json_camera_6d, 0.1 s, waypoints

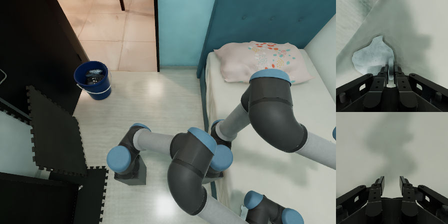R 777 227 803, -3 47 88, 52 76 -39, 30. L 464 543 868, -2 47 88, 79 -54 31, 9. Camera 1493, 2 -47 -88
{"right": {"position": [0.777, 0.227, 0.803], "rotation": [0.855, -0.447, 0.264, 0.518, 0.761, -0.389], "gripper": 0.030}, "left": {"position": [0.464, 0.543, 0.868], "rotation": [-0.618, -0.700, 0.359, 0.786, -0.536, 0.307], "gripper": 0.009}}

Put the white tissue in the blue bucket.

{"right": {"position": [0.777, 0.227, 0.803], "rotation": [0.857, -0.443, 0.263, 0.515, 0.761, -0.395], "gripper": 0.030}, "left": {"position": [0.416, 0.514, 0.814], "rotation": [-0.623, -0.696, 0.358, 0.782, -0.541, 0.310], "gripper": 0.000}}
